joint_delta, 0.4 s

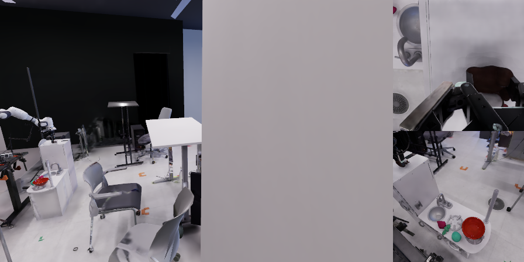R joints 32 47 3 -82 -4 130 29, 597 411 406, 0 0 -100, -12 99 0, 42. Camera 1980 -2633 1281, 22 94 -26, 97 -23 0

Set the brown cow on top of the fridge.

R499500500500498501501467
